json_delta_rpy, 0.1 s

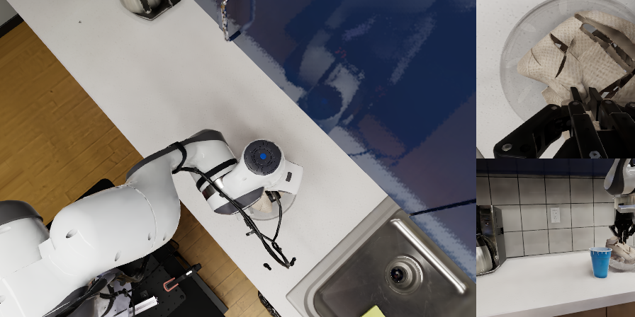R 528 -80 129, 8 -1 -100, 27 96 1, 15. Camera 356 -176 1174, 15 18 -97, 74 -68 -1

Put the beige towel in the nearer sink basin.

{"arm": {"grip": 0.00}}
